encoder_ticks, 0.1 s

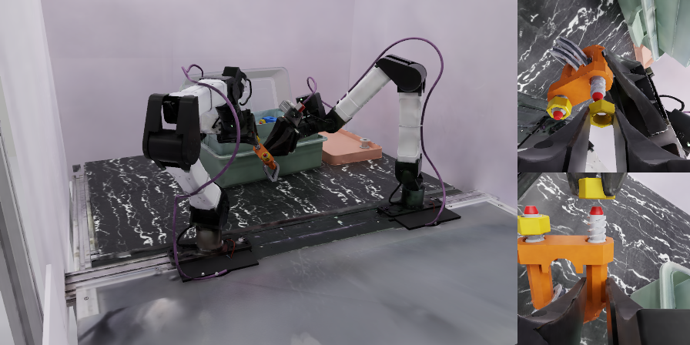R joints 40 94 45 32 -59 -40, 230 64 155, -17 97 -16, 87 23 43, 17. L joints -39 50 51 -48 -2 -105, 193 115 210, 56 -40 -73, 70 -24 67, 21. Camera -919 553 583, 86 -35 -37, -38 -93 0
2505,3122,2565,2415,1380,1588,17,1604,2614,2625,1507,2020,854,21

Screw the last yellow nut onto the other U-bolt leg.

2505,3122,2565,2416,1380,1588,0,1596,2622,2604,1530,2010,850,0
